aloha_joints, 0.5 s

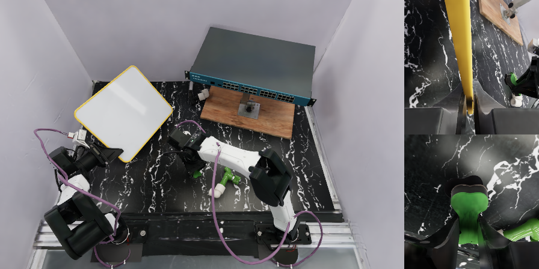R joints 56 116 93 -56 5 25, 233 33 73, 20 11 -97, 52 -86 1, 22. L joints 39 72 28 9 71 -16, 285 327 138, 81 -56 -20, -24 -61 75, 4. Camera -119 4 953, 50 0 -86, 0 -100 1
[0.675, 1.251, 0.484, 0.157, 1.234, -0.276, 0.05, 0.975, 2.031, 1.631, -0.977, 0.092, 0.429, 0.25]

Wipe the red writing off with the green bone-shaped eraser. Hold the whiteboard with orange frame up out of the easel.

[0.702, 1.808, 0.817, 0.778, 1.221, -0.606, 0.00, 0.987, 2.105, 1.523, -0.787, 0.106, 0.448, 0.00]
